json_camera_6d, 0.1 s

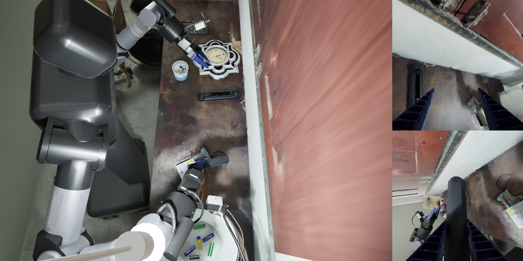R 22 111 814, 45 -53 72, -18 74 65, 35. L 47 -275 1037, 77 59 25, -10 49 -86, 76. Camera 1117, 0 -38 -93
{"right": {"position": [0.022, 0.111, 0.814], "rotation": [0.874, 0.422, -0.241, -0.175, 0.737, 0.653], "gripper": 0.035}, "left": {"position": [0.047, -0.275, 1.037], "rotation": [0.631, -0.639, -0.440, -0.103, 0.493, -0.864], "gripper": 0.076}}

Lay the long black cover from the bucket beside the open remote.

{"right": {"position": [0.025, 0.078, 0.829], "rotation": [0.872, 0.429, -0.235, -0.149, 0.690, 0.708], "gripper": 0.000}, "left": {"position": [0.047, -0.270, 1.029], "rotation": [0.655, -0.660, -0.369, -0.108, 0.401, -0.910], "gripper": 0.071}}
